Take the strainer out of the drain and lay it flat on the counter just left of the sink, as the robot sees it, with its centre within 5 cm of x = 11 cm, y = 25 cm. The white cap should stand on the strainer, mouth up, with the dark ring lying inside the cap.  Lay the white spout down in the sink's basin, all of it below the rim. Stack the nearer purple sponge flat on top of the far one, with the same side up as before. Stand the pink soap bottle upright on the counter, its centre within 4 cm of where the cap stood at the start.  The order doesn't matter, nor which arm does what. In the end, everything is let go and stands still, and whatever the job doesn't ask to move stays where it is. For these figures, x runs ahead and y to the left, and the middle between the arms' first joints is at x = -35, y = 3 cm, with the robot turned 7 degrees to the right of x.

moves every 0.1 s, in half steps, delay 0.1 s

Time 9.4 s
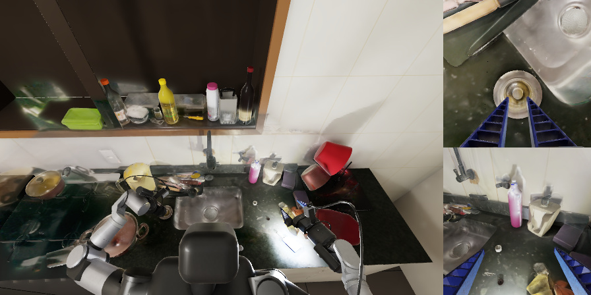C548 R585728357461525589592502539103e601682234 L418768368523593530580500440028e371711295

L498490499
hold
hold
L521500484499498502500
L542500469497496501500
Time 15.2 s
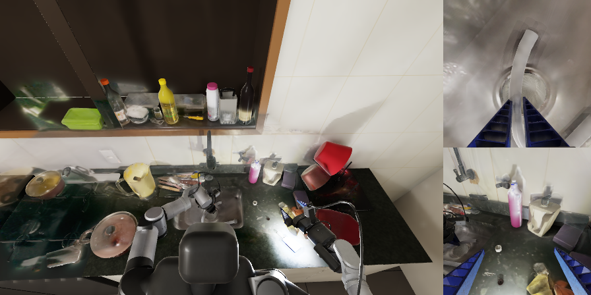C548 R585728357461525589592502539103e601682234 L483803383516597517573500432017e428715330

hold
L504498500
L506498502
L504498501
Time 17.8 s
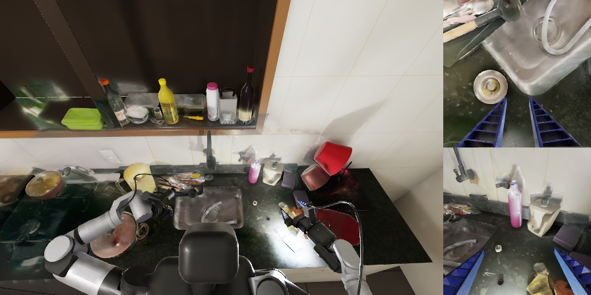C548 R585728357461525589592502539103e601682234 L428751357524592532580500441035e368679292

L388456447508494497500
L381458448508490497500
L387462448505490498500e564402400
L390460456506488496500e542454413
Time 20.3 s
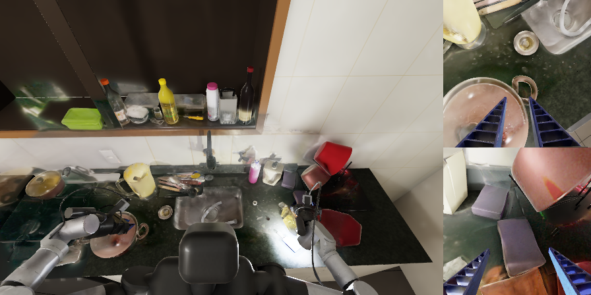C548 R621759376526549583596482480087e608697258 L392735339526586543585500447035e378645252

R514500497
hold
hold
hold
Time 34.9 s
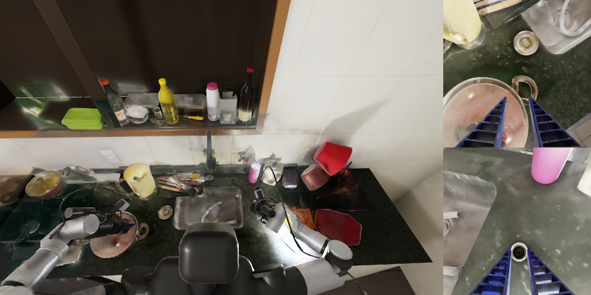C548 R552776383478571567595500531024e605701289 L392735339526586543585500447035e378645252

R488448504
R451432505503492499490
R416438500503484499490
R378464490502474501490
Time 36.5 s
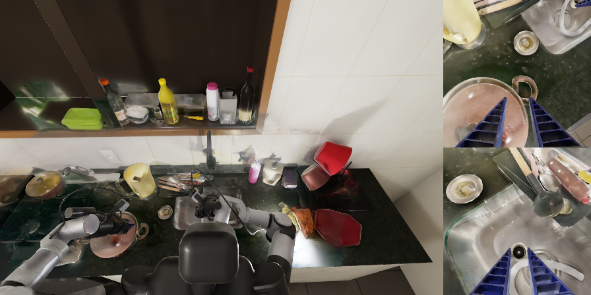C548 R461767372441571539556501583024e561719325 L392735339526586543585500447035e378645252

R364502487502472501490
R372502488500474500490
R378502490500476500490
R411500498500482500490
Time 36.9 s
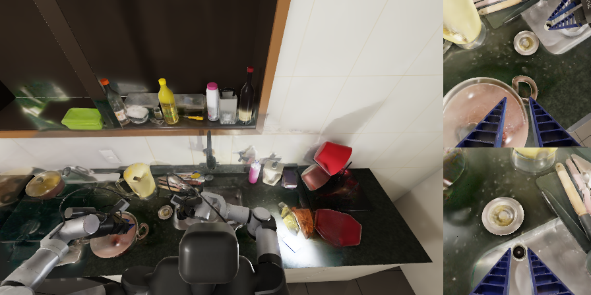C548 R433767368434570526536500593024e540717330 L392735339526586543585500447035e378645252

R439500498501488498490
R473500505
R489498500
R502498505
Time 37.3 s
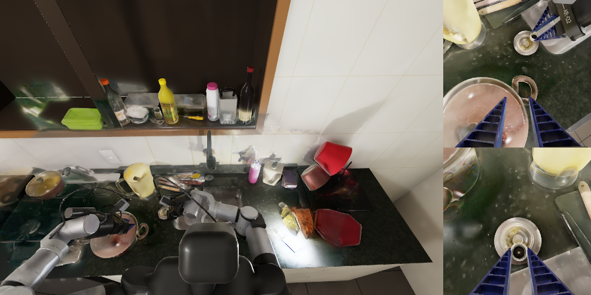C548 R422767367433571521529500596024e528715330 L392735339526586543585500447035e378645252

R501498503
R500498504
R500498504
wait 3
R486506503
R473512505
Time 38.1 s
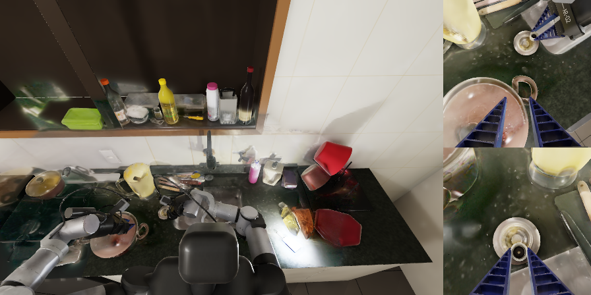C548 R422768368433571521529500596024e527715330 L392735339526586543585500447035e378645252

R468518501
R473522503
R487522501e485486501
R494518498e496484505
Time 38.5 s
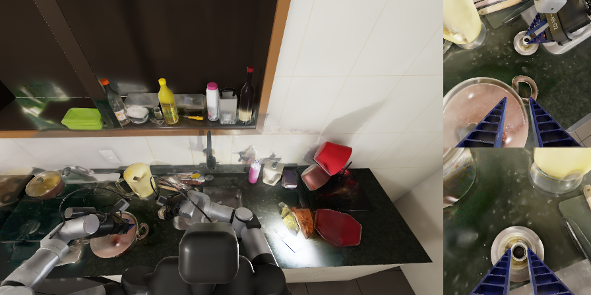C548 R416771368432571521529500596024e522714328 L392735339526586543585500447035e378645252

R504510506
R506506507
R507504505
R505504504
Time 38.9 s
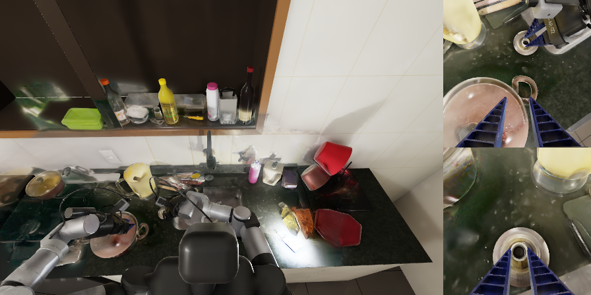C548 R415772368432571521529500596024e521713329 L392735339526586543585500447035e378645252

R505504504
R506504502
R506504502
R504504501
R502504501
R502504501
R502502501
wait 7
R503502499500500500514
R503502499500500500511
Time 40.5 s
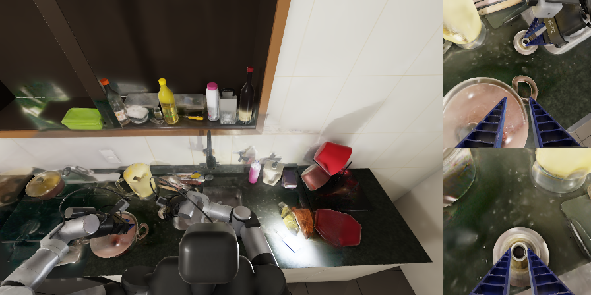C548 R416772369432571521529500596026e522713329 L392735339526586543585500447035e378645252

R508486497499500502507
R511464493
R517450494e533466521
R518440492e533458521
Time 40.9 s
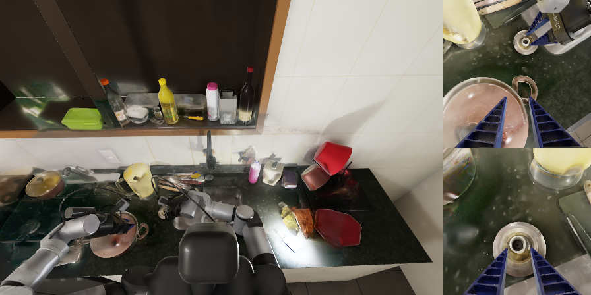C548 R419770368433571521530501595035e525712330 L392735339526586543585500447035e378645252

R514448492
R507460492
R500476494
R499486497
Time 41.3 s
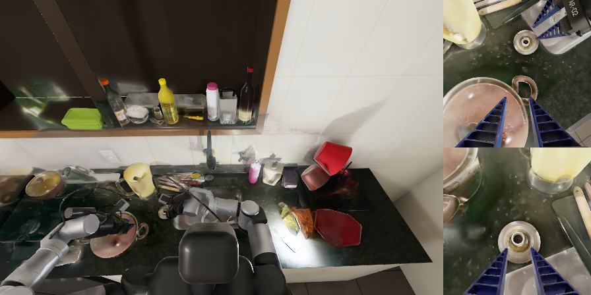C548 R422762367433571521530500595035e529706333 L392735339526586543585500447035e378645252

R496494499
R498494499
R496496499
R496496499
R498496499
R498496499
hold
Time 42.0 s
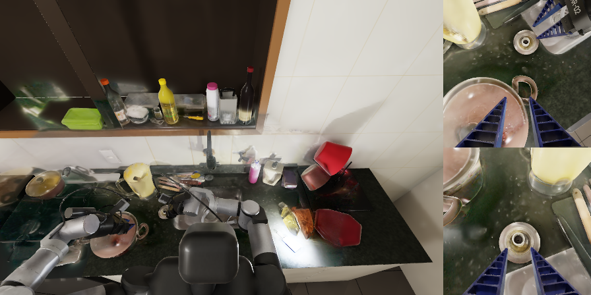C548 R422761367432571521529500596035e530706333 L392735339526586543585500447035e378645252

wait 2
R525490501502508501506
R551482500504516501506
R590474500506522502515
R613468496507528505512
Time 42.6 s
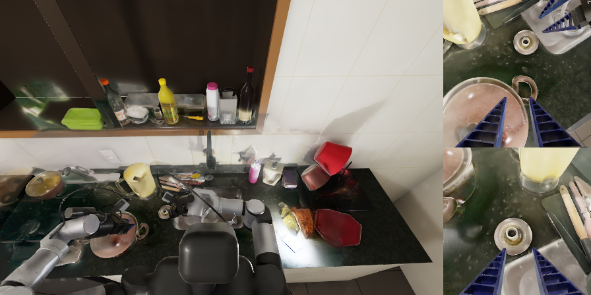C548 R430757368434569528538499592042e538705334 L392735339526586543585500447035e378645252

R628468508509534505515
R625470513509534505509
R627476525509534505510
R627480531509534505506e590520461
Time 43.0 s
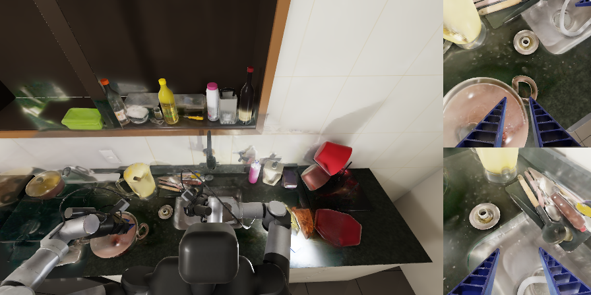C548 R456751372441564549560495580060e559706331 L392735339526586543585500447035e378645252

R629486538507536505507e583520457
R627488542506538507500
R628488546509538505506
R629488545509536505500
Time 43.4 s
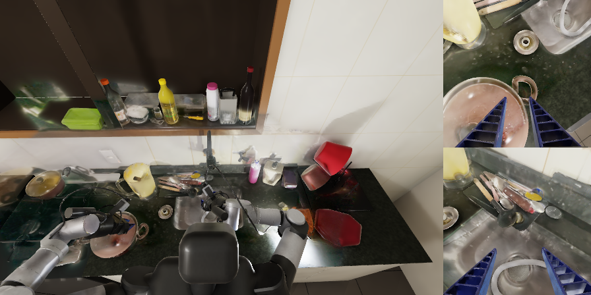C548 R482747381454558567580494560069e576708323 L392735339526586543585500447035e378645252

R629488545509536505506
R630488547509538505500
R630490547506538507506e544506452
R632490548507538505500e539508455
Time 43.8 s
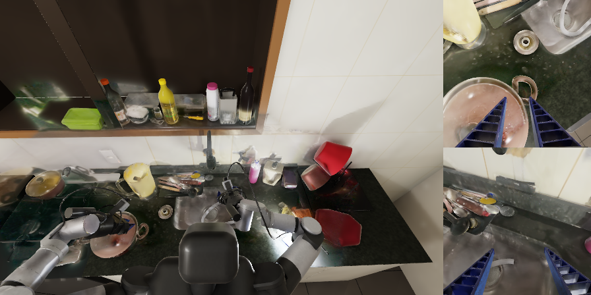C548 R508744391471552581593495537076e588707313 L392735339526586543585500447035e378645252

R633490549509538505506
R633490549509538505500
R628490546507538505506
R622490544507536505500
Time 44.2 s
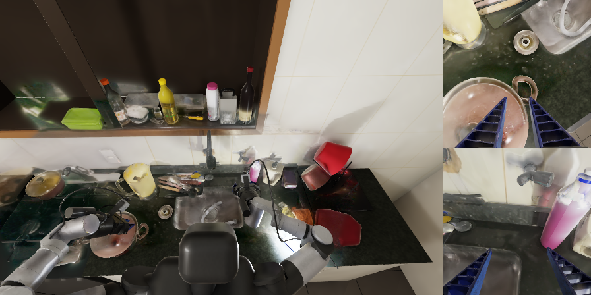C548 R535741401492546589599497510083e595707306 L392735339526586543585500447035e378645252

R594494534505526504500
R568498524503518503500
R532498512502510501500e500512496
R513500505e496512499
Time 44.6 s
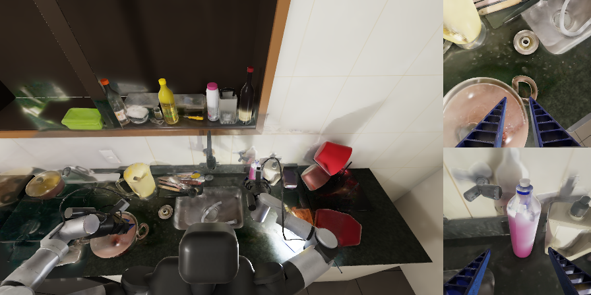C548 R552739407506542590600500494085e597706303 L392735339526586543585500447035e378645252

R498504499
R498506499
R498506499
R498504499
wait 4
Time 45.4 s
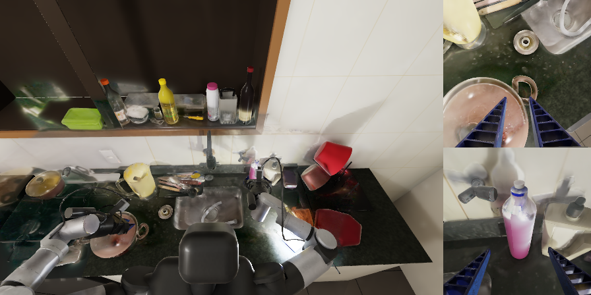C548 R552739408507542590600500493085e596707303 L392735339526586543585500447035e378645252

hold
R503506525
R509510550
R509508566
R510506570
R506502562
